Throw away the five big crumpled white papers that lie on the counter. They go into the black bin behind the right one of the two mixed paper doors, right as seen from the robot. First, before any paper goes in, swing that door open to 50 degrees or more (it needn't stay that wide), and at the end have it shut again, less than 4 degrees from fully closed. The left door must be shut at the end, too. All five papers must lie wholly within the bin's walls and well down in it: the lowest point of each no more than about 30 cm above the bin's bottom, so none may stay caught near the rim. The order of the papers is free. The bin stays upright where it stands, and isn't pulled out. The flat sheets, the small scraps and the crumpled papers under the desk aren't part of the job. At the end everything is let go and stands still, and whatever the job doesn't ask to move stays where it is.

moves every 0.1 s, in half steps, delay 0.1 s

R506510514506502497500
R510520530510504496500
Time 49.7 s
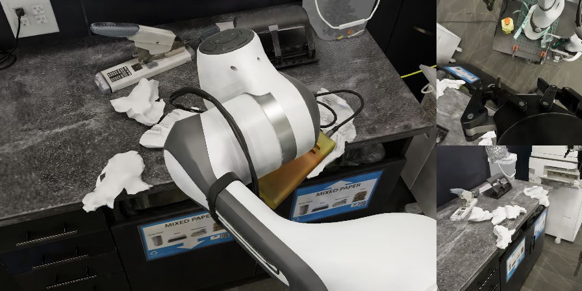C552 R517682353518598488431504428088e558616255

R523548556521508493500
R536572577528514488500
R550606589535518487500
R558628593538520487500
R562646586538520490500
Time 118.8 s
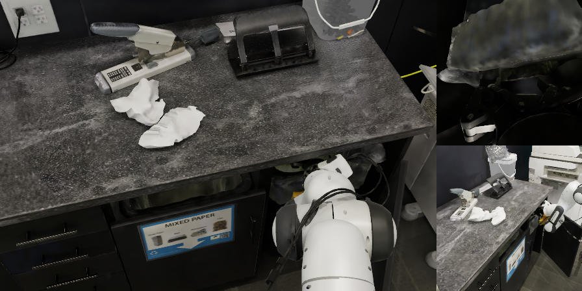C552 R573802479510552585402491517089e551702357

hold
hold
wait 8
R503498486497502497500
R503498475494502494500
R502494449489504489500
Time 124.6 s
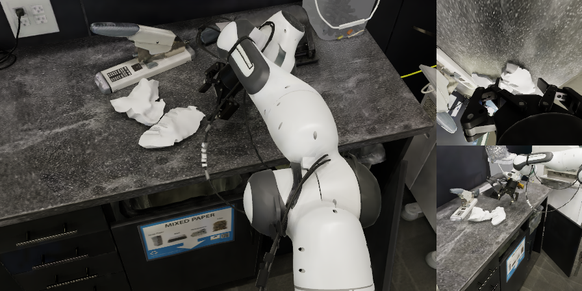C552 R488744474441581500526519405089e537671355

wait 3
R492512500
R482524502
R470542502
R460556503
R458560503
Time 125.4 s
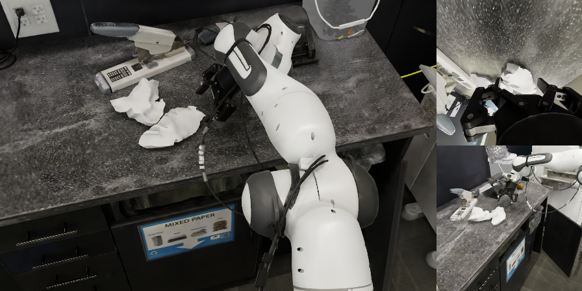C552 R485748473441581500526519405089e535673355

R460558506
R468544507
R477534509
R486520509
R492512509
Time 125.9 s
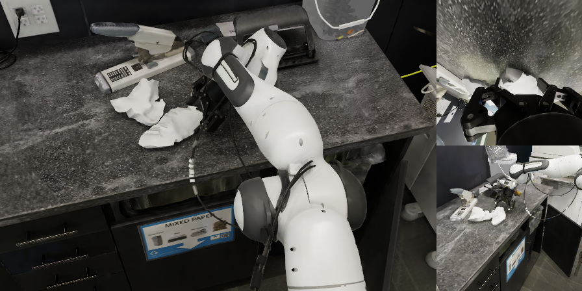C552 R479756473441581500527519405089e533677356

R496506507
R497504509
R499502507
R497504506
R499504504499502499460
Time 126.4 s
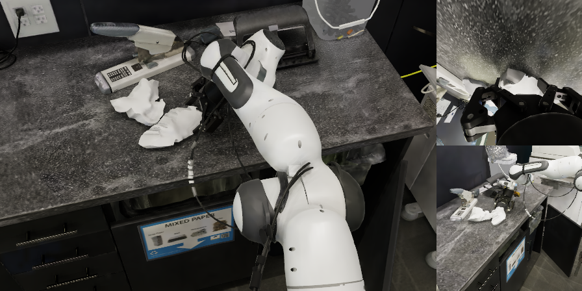C552 R479757473441580500526520406089e533679357

R499504504499502499460
R500504503499502499460
R500504500499502499460
R501508496497500497460
R500512494497500497460
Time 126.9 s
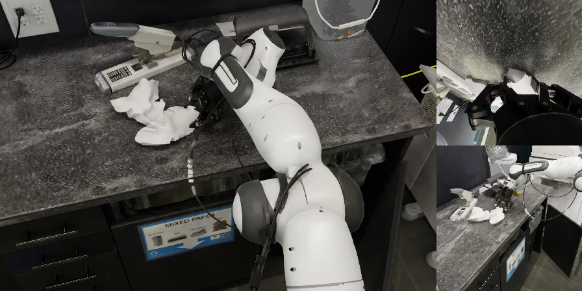C552 R478756475440580501525520405059e532680357

R500510494497500497460
R500510494497498497460
R500510494500498497460
R500510494
R501510493
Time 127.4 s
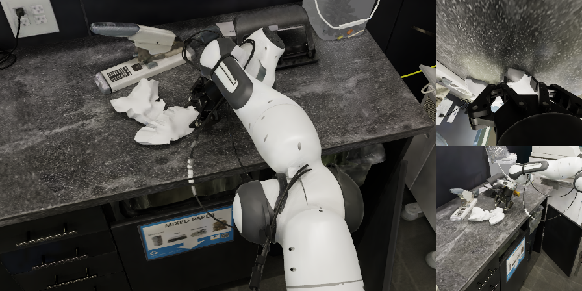C552 R478756475440580501525520405058e532680357

R501510493
R501510493
R501500493
R501492493
R503476491
R503460489
R503450489
R504440487
R507448487
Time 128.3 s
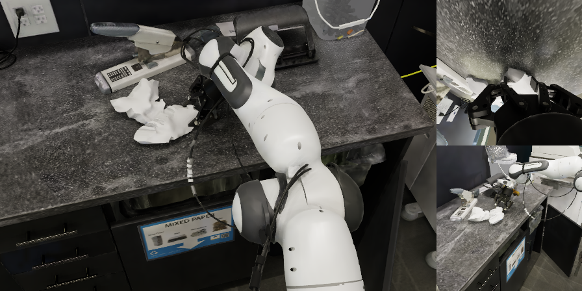C552 R478754475441581501525520405058e532679357

R507458484
R510470482
R508476480
R508478480
R508478480
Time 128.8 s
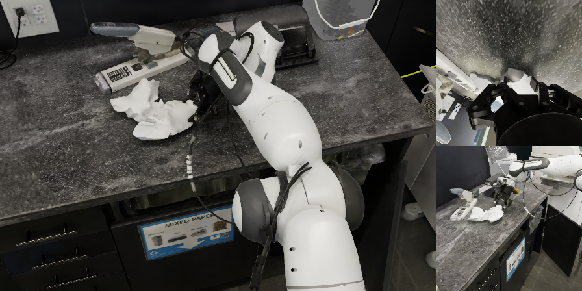C552 R477751476441581502525521406058e532677356

R508480480
R508486483
R508498483
R504508487
R501514493
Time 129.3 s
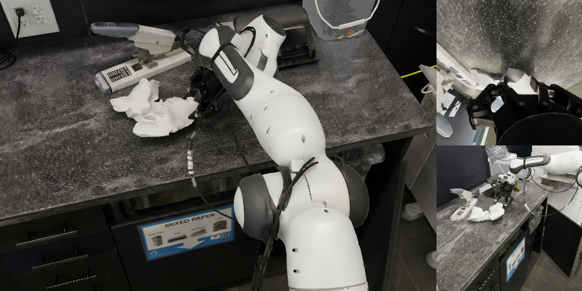C552 R478746474441581501526520406058e533673355

R499512499
R497508503
R497502506
R499500507
R499500507
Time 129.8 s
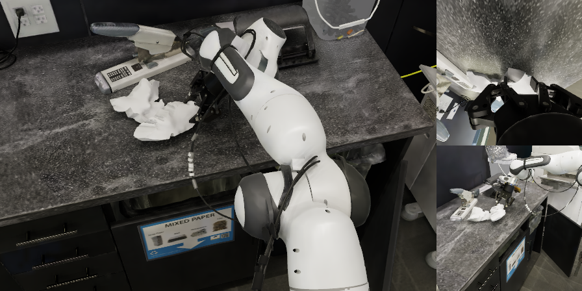C552 R479748472442581500526518405058e533672355

R499500507
R499500507
R499500507
R499500507
R497500509
R499500507
R499502507
R499504504
R499504504
R497504503
R499504501
R499502501
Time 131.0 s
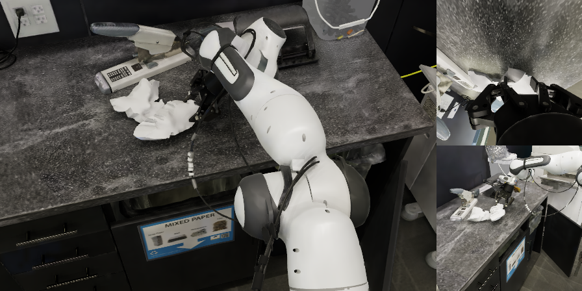C552 R479748473441581501526519405057e533673355

hold
hold
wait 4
R516498496497502500490
R528498494496502501490
R555496487493506504490
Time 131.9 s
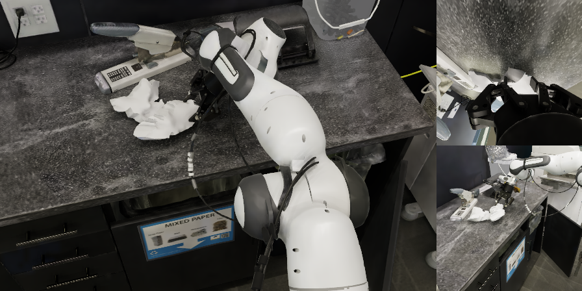C552 R479748474441581501526520405057e534673355

R578492478493506507490
R608488461490508510490
R628478443487510513490
R642468426487512516490
R646462411486514517490
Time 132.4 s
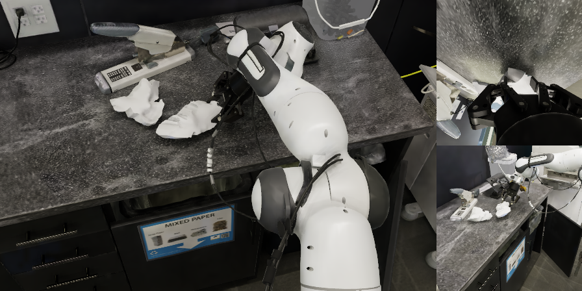C552 R500749473439579503519518403057e543668354

R630460401486512517490
R612462397487512516490
R580466404490508513490
R556472415492508511490
R525476432494504509490
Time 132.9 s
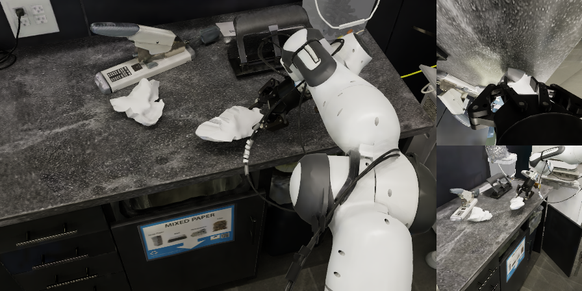C552 R523746464435576504511514402057e554657349

R504478448496502507490
R493480462497502506490
R490482470497502506490
R491482475497502506490
R494484477
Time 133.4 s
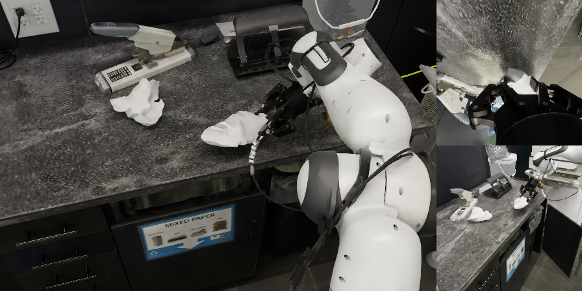C552 R525745459433574503510513401057e555651346

R498486479
R501494482
R503500486
R503504491
R500506497
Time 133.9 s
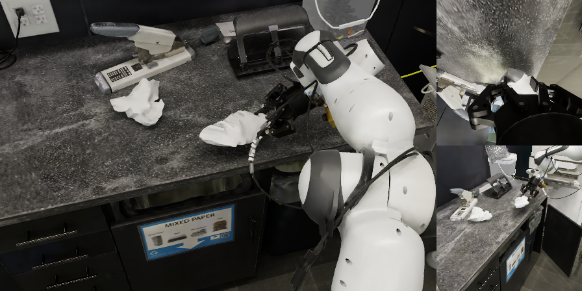C552 R524743456432573503509512401057e555649344

R500504503
R499502504
R500500506
R500500506
R500500506
R500500506
R500500506
R500500506
R500500506
R499502504
R499504501
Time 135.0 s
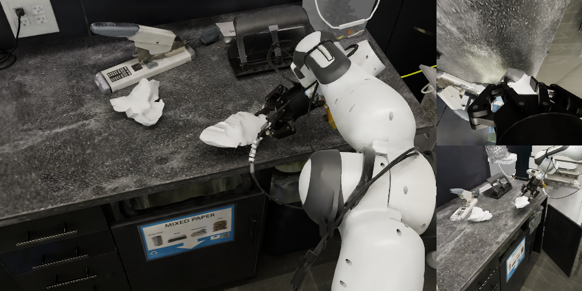C552 R524743456432573503509512401057e555648344

R499504501
R499504501
R499504501
R501504501
R518502490499502501490
R538498478499504501490
R572494455499508504490
R598492434499512507490
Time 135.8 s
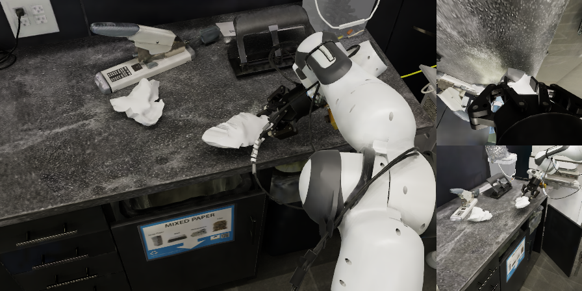C552 R527744456432574503508512401057e556648344

R625492404497516509490
R637490382496518510490
R637498371497520509490
R631508368497522509490
R619534376499524507490
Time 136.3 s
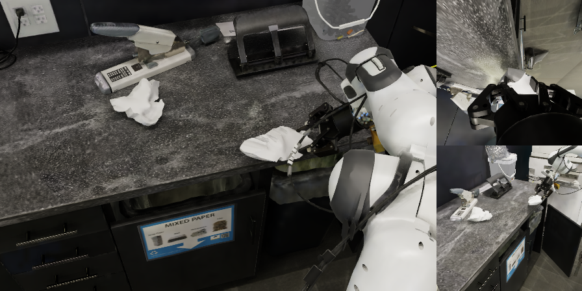C552 R553746443430571509497510400057e565644338

R609556386499526507490
R598588411500528506490
R593612434500530503490
R582636465501534501490
R572654489501536501490
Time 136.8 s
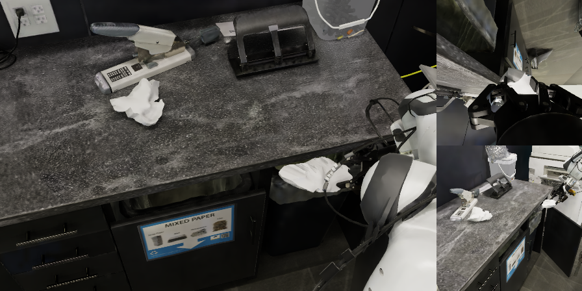C552 R578763426429567521478507403057e575644333

R555660521500538503490e543588542
R544658543500540503490e540602545
R532634573500542503490
R521610593501544504490
R506576620502550510490
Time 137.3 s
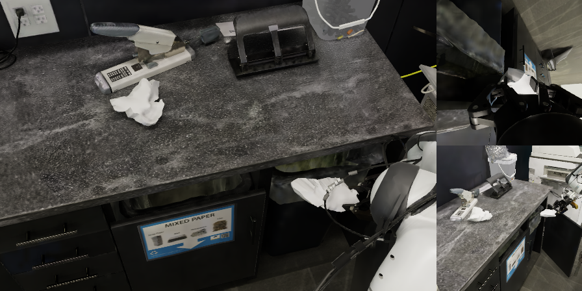C552 R586788430434566536457506410057e582658339

R492554640500558514490
R483530652500562520490
R476518653499562524490
R478510640499558527490
R480508629500554528490
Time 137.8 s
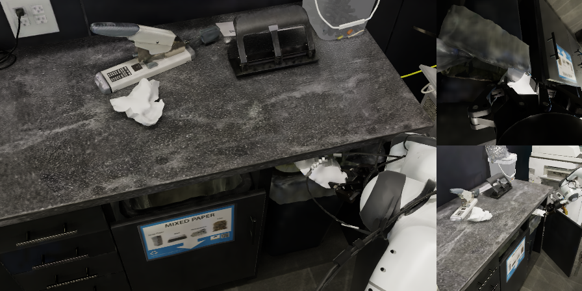C552 R583796457444557561426501432057e581673345

R487508610502548527490
R491510598502544527490
R497510583500540525490
R498510574500536523490
R499510561500530520490
